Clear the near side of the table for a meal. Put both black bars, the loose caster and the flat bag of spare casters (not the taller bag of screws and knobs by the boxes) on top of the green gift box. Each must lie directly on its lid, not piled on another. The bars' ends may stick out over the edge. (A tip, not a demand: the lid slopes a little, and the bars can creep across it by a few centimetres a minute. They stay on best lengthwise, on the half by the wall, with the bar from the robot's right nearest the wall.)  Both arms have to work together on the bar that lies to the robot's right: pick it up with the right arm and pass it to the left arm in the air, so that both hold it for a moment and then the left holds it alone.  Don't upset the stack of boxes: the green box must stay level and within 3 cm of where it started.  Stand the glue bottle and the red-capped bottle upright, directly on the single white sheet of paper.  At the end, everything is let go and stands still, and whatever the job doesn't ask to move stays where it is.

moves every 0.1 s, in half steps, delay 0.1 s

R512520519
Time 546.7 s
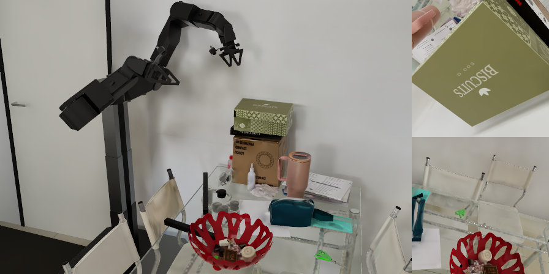C521 R472588618588534467476472407099e382601584 L538591729527596489464520591099e466527775

R523540538504500500500
R544578586503490506500
R554600607503488508500e662450509
R561618622505484512500e689390541
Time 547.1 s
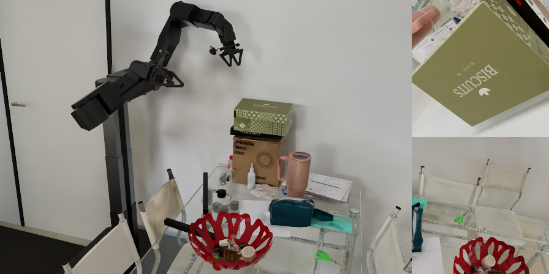C521 R477595624588532464471476407099e396598585 L538591729527596489464520591099e466527775

R554600611501486508500
R535572578499488510500e635416559
R516552548495490514500e575460535
R499516512498496504500
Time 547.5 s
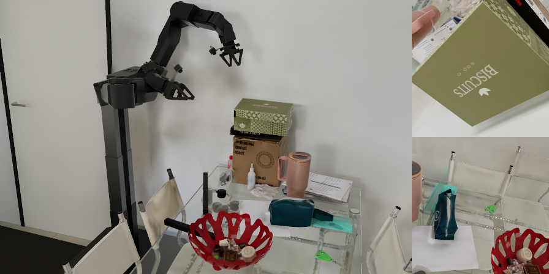C521 R486610641588537471478478405099e424583592 L538591729527596489464520591099e466527775

R494498499
R494498499
R494498497
R494498497
R494500497
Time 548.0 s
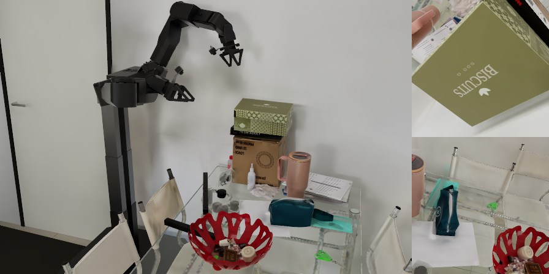C521 R486611641588537472479477405099e426583593 L538591729527596489464520591099e466527775

hold
hold
hold
hold
R513524513502494500460
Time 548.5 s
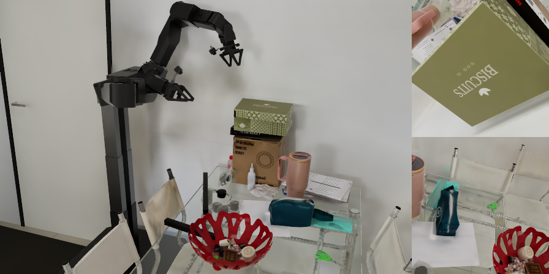C521 R486611641589537472479477405099e426584592 L538591729527596489464520591099e466527775

R524548528504488500460
R537592552507480507469
R554606571508472505489
R555622581509472509500
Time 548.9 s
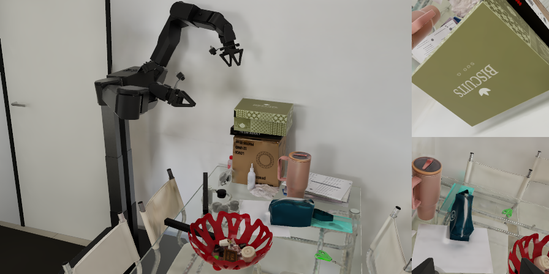C521 R490620648592536483490479403053e431596592 L538591729527596489464520591099e466527775

R556618571509478507500
R557612581508476505500e531650529
R555608579510480503500e523644536
R551618581511484507500
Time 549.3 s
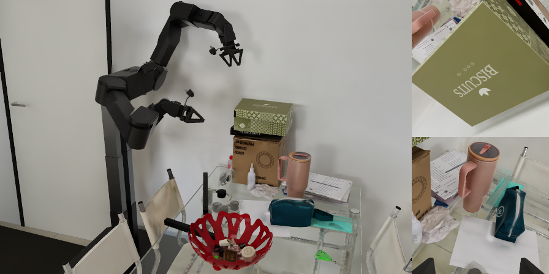C521 R500643665592539504511484402053e439624595 L538591729527596489464520591099e466527775

R550610585508482505500
R550600593506482503500
R546608593505486507500
R541612602505484507500
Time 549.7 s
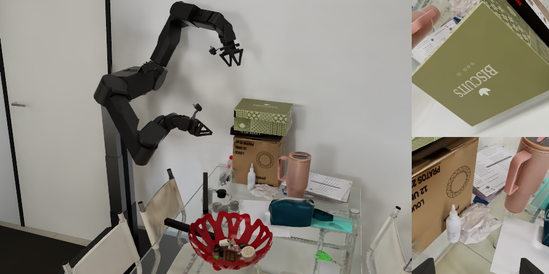C521 R508662682590539520525490404053e444644605 L538591729527596489464520591099e466527775

R539608604504484504500
R533608603501486506500
R528608609501488506500
R526606615501488506495
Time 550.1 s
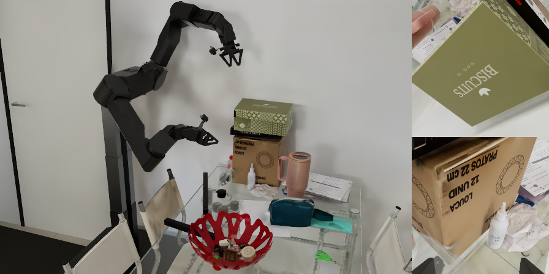C521 R515680703587538532537494407053e450657618 L538591729527596489464520591099e466527775

R524608617501488508495
R526604613501488506500
R526602609500488504500
R522594594498490504500
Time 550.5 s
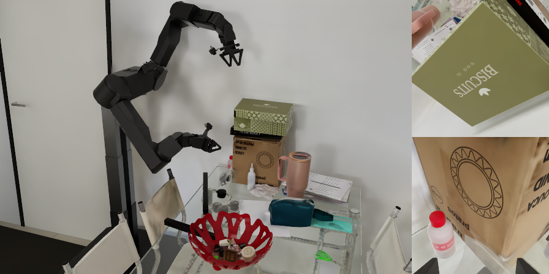C521 R519697726582538543547498412048e455667636 L538591729527596489464520591099e466527775

R519584580497492506500
R513562553498496504500
R511544537
R504528522
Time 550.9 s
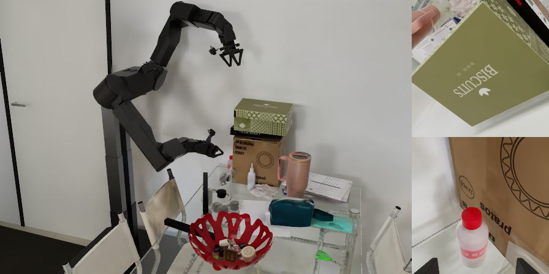C521 R522709739579539547552499414048e458672648 L538591729527596489464520591099e466527775

R499516516
R497508512
R497508512
R497506512
R497508512
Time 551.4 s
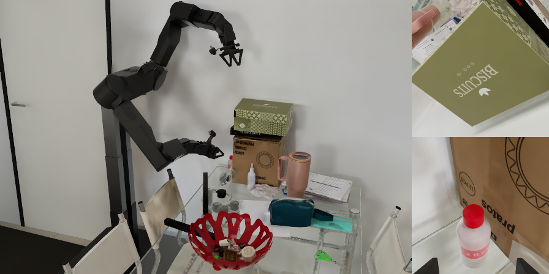C521 R523711740579540547552499414048e458673650 L538591729527596489464520591099e466527775

R497506512
R497504508
hold
hold
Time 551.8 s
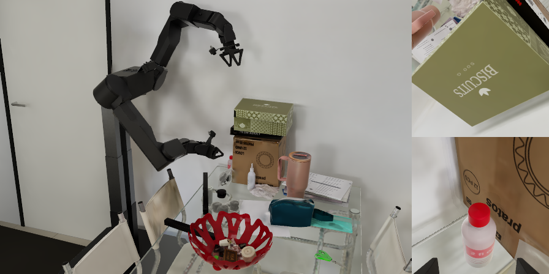C521 R522712742579540547552499415048e458673652 L538591729527596489464520591099e466527775

hold
R521510512500496502500
R540520526502494502500
R570528530500496498500
R583534532498496500500
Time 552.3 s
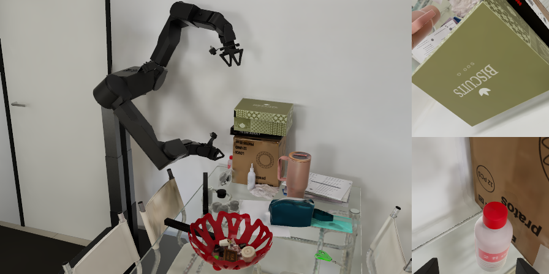C521 R524716747575541552557501418048e460673656 L538591729527596489464520591099e466527775

R583530516
R574520503496506498500
R551518497
R537516495
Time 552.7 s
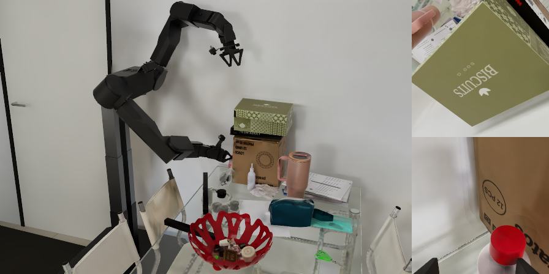C521 R535722754573541554559501419048e464670668 L538591729527596489464520591099e466527775

R525502494
R517498491
R511498489
R511498489
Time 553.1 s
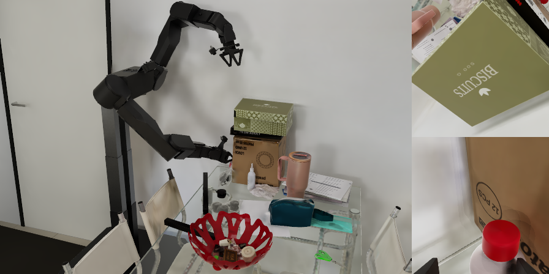C521 R538723755574541554558501419048e465670671 L538591729527596489464520591099e466527775

R511498489
R511496489
R509496491498500498466
R507494495500500498466
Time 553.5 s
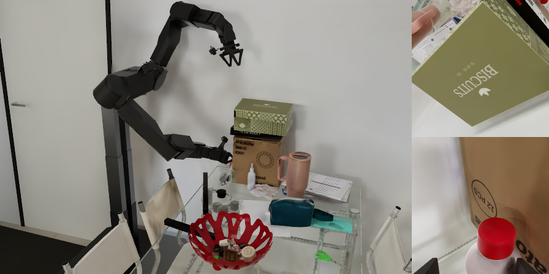C521 R538724754574541553558501419042e465669671 L538591729527596489464520591099e466527775

R504496496500500500479
hold
hold
hold
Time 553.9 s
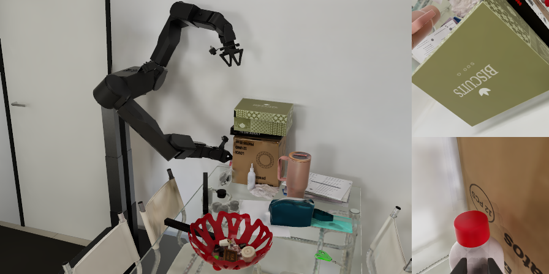C521 R539723754574541553558501419013e465669671 L538591729527596489464520591099e466527775

hold
hold
hold
hold
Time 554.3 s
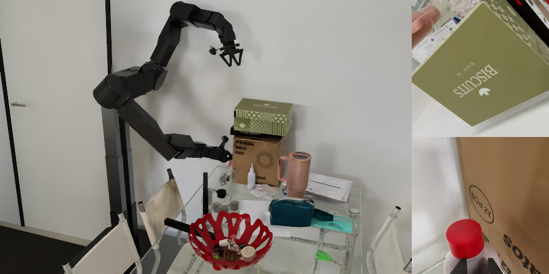C521 R539723754574541553558501419013e465669671 L538591729527596489464520591099e466527775

hold
hold
R500500500500500500533
R500500500500500500533
R500500500500500500520
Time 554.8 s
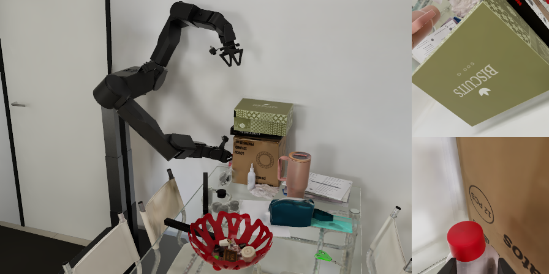C521 R539723754574541553558501419034e465669671 L538591729527596489464520591099e466527775

hold
hold
hold
hold
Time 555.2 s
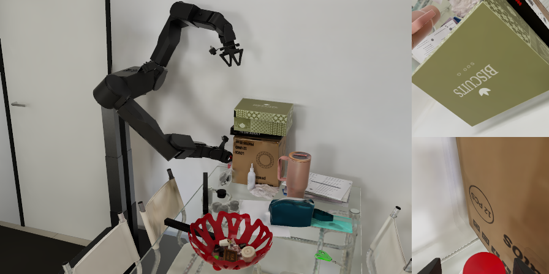C521 R539723754574541553558501419045e465669670 L538591729527596489464520591099e466527775

R477484484
R455468468
R428452455502498496500
R418444456
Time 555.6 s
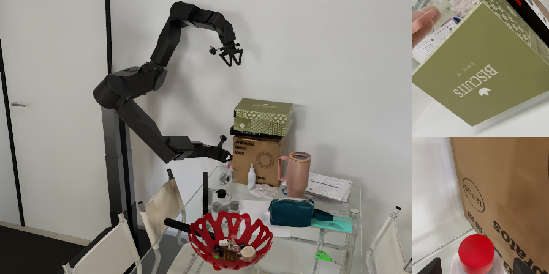C521 R535720748575542550555500417045e464670664 L538591729527596489464520591099e466527775

R423452483504492498500
R438464500504492498500
R463484507
R477496510
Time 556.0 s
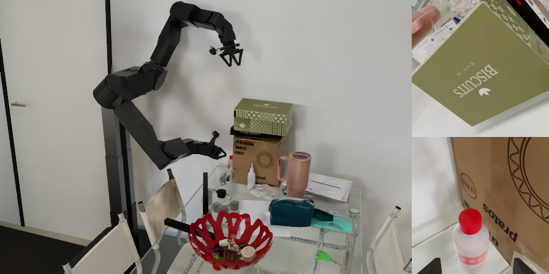C521 R526711742576541551556500417045e460671651 L538591729527596489464520591099e466527775

R488508501
R490510499
R490510499
R490510499
R494506499
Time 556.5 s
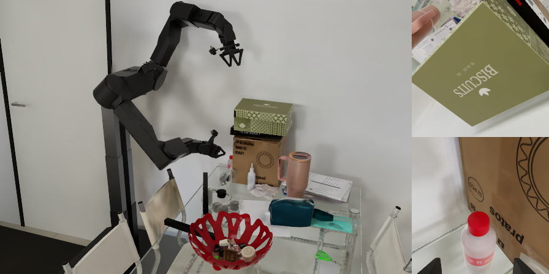C521 R525710742576540552557500418045e460671651 L538591729527596489464520591099e466527775

R496502500
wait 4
R517512514
R534524525
R559542539
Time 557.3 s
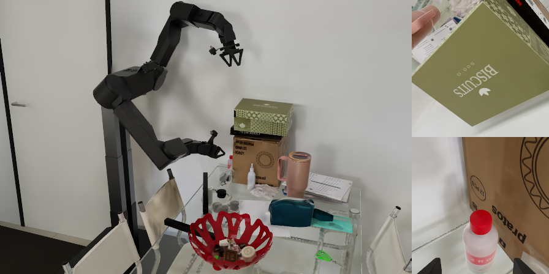C521 R525712743575540553558499418045e460671652 L538591729527596489464520591099e466527775

R570544553500500502500
R562540542
R556532519498506502500
R542526506498508502500
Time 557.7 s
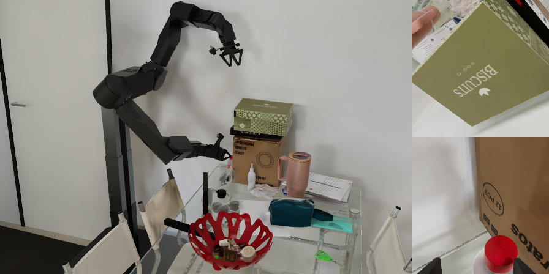C521 R534719753573540555560500420045e464670665 L538591729527596489464520591099e466527775

R533520507498506502500
R519506514
R513498511
R507494507
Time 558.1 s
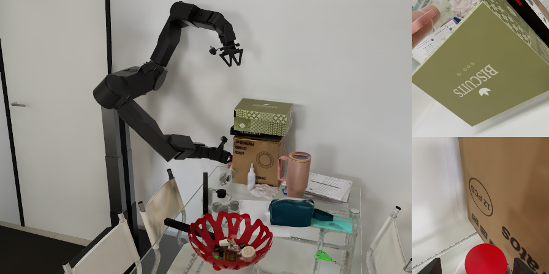C521 R538723753574542553559498419045e465669670 L538591729527596489464520591099e466527775

R508494505
R507494507
R507494507
R505496509502502500469
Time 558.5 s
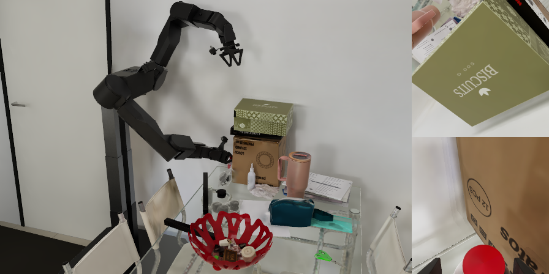C521 R538723753574542553558499419045e465669670 L538591729527596489464520591099e466527775

R501496508502502500469
R502498502502500500482
R500500498500500500492
R502502496500502500492
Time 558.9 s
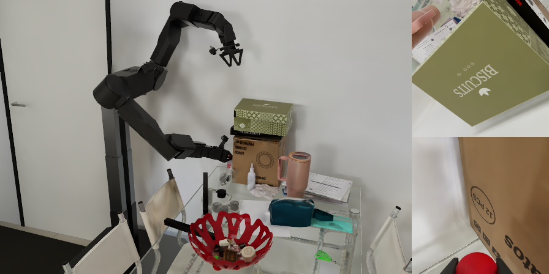C521 R539722754574541553558500419023e465669671 L538591729527596489464520591099e466527775

R500500500500500500492
hold
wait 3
R482478504
R463454511
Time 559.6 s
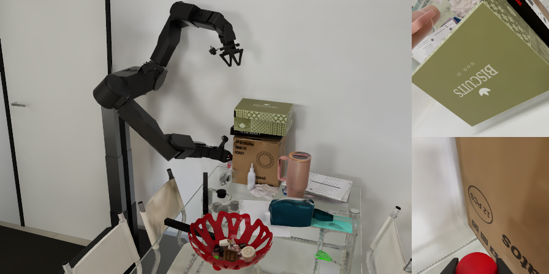C521 R539722753575542551557499418023e465669670 L538591729527596489464520591099e466527775

R417426525504496496490
R387418530504496496490
R381426505506494499490
R388442478508496501490
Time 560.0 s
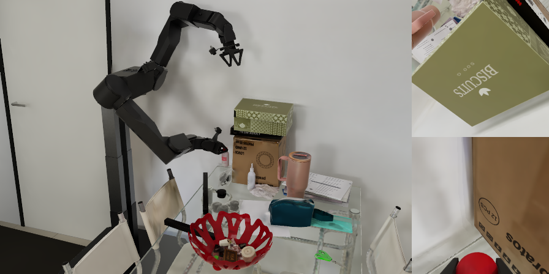C521 R528709754578541548553497415023e463670663 L538591729527596489464520591099e466527775

R423462415504504500490
R447478373502508500490
R469488355500512500490
R483488354500512500490
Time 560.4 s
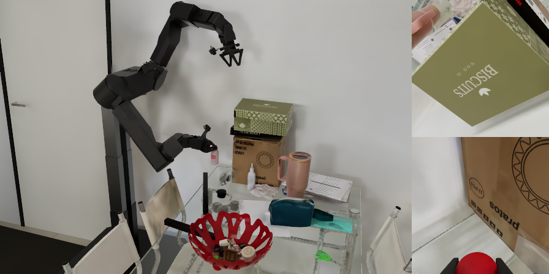C521 R515703736580541545549499413023e456672646 L538591729527596489464520591099e466527775

R507484360502510498490
R521488357504510498490
R544496351500510498490
R560496353498510498490
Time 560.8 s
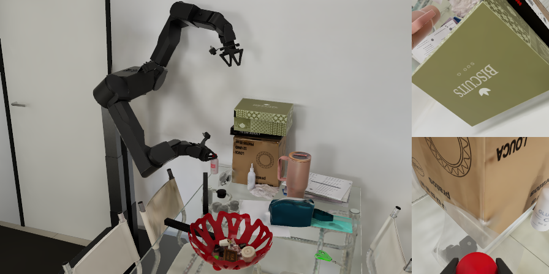C521 R515704710582541540544502410023e446668625 L538591729527596489464520591099e466527775

R574498352496512498490
R578508346494512497490
R577514340494512499490
R577516334492514501490
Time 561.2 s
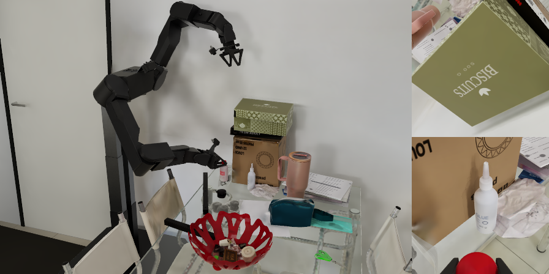C521 R527704686583540539542503409023e442659612 L538591729527596489464520591099e466527775

R577512334492516499490
R577510336494516499490
R575514338494514499490
R573516334494516499490
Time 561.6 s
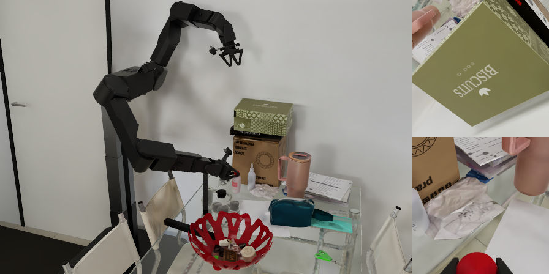C521 R541706661584540536538502408023e442652608 L538591729527596489464520591099e466527775

R559534357494516501490
R546548392496512500490
R526566456
R513576485496504504490
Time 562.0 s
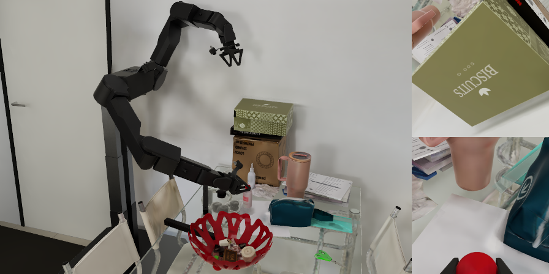C521 R551712638587539530532501405022e446650609 L538591729527596489464520591099e466527775

R500562496
R494552495
R491532493
R494518495
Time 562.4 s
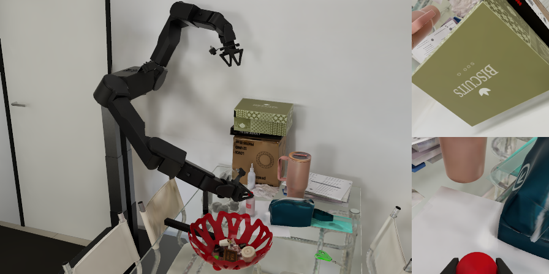C521 R553720637588539528531500405022e451653615 L538591729527596489464520591099e466527775

R496508502
R496508502
R496508502
R496508502
R498506502
R498504502
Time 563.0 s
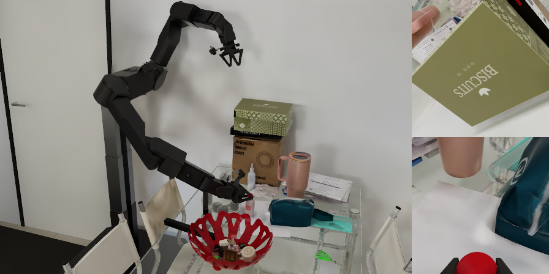C521 R553721636587540528530500405022e451653616 L538591729527596489464520591099e466527775

R500502504
R500502504
hold
hold
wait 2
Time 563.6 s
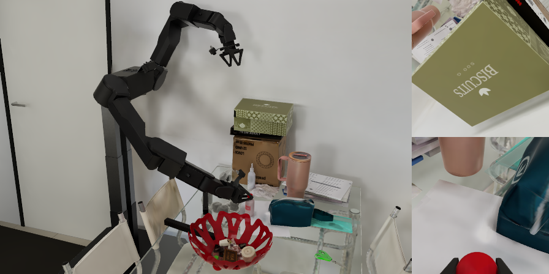C521 R553721636587540528531500405022e451653616 L538591729527596489464520591099e466527775

hold
R500500498500500500520
R500500498500500500520
R500500498500500500515
hold
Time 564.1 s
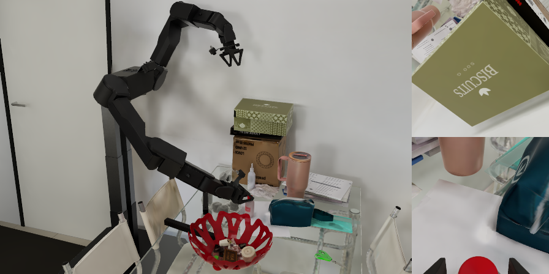C521 R553721636587540528531500405040e451653616 L538591729527596489464520591099e466527775

hold
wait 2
R478478494500500500506
R459458486500500500506
R446442501504494496508
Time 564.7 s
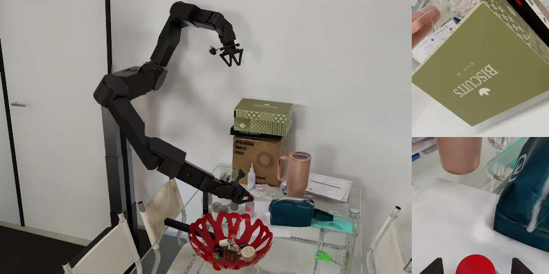C521 R551720636587541527531499405044e449653614 L538591729527596489464520591099e466527775

R447446511502494498506
R475458576504484498500
R498466630506476497500
R513476662506472499496
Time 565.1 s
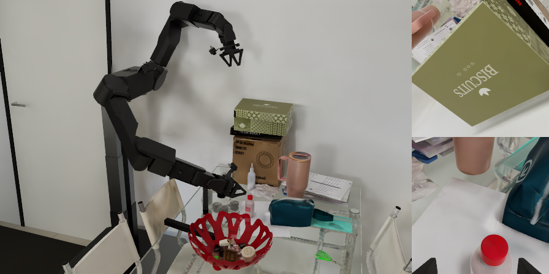C521 R544713640585542531535498406050e442650606 L538591729527596489464520591099e466527775

R516476680506468499500
R514478674504468498495
R516474660502470496500
R518472634500476496500
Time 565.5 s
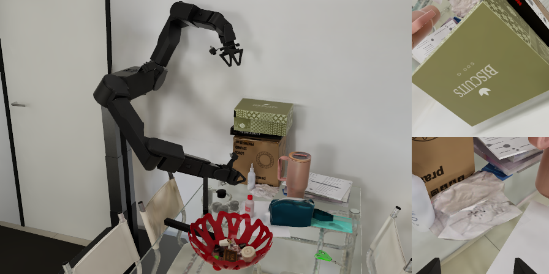C521 R545713672577542548552501415045e450653615 L538591729527596489464520591099e466527775

R516476614500480498500
R511484575500486498500
R510490541498492498500
R509494507
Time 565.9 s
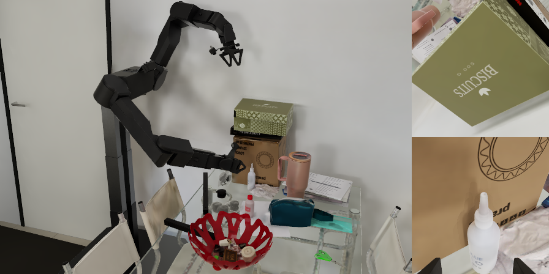C521 R547709694570540559564501423045e458654624 L538591729527596489464520591099e466527775

R509494495
R507494495
R506494497
R504494496
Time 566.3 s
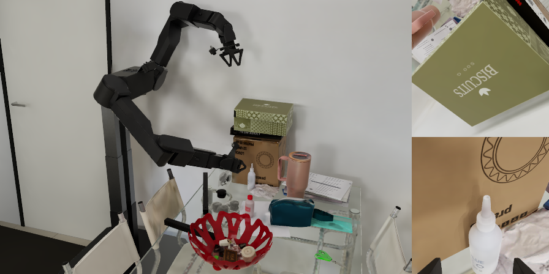C521 R548709695570540559564501423045e459654625 L538591729527596489464520591099e466527775

R502496498
hold
hold
R517510514
R534522527
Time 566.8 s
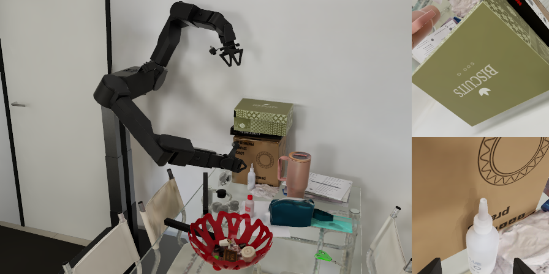C521 R548709695570540559564500423045e460653627 L538591729527596489464520591099e466527775

R554536543
R564544546
R558542527
R548538506496506504500
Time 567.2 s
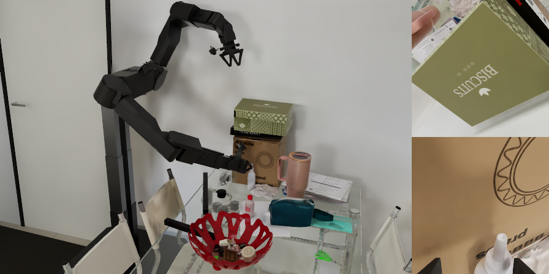C521 R557715706569539561566501425045e468654641 L538591729527596489464520591099e466527775

R533528495496506504500
R529524491496508502500
R512510503
R506506499
